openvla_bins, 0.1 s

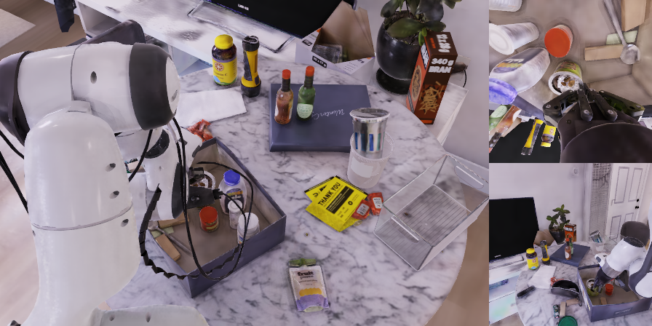R -157 57 1224, 6 28 96, -98 19 0, 7. Camera 1039, 0 -65 -76

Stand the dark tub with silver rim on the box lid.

128 128 128 128 128 128 0
